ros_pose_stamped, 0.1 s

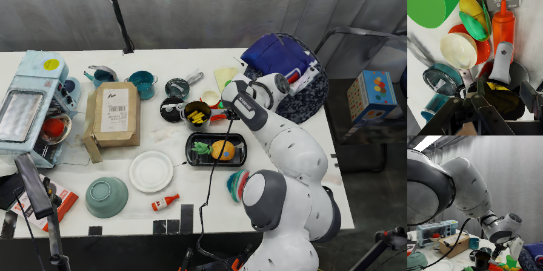R 751 -51 127, 29 46 -84, -92 -11 -38, 49. Camera 105 34 1136, 45 0 -89, 0 -100 0
pose: {position: {x: 0.7506, y: -0.0507, z: 0.1274}, orientation: {x: -0.743, y: 0.606, z: 0.035, w: 0.282}}
gripper: {position: 0.0485}

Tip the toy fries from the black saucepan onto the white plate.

pose: {position: {x: 0.7514, y: -0.0507, z: 0.1261}, orientation: {x: -0.743, y: 0.605, z: 0.034, w: 0.282}}
gripper: {position: 0.0488}
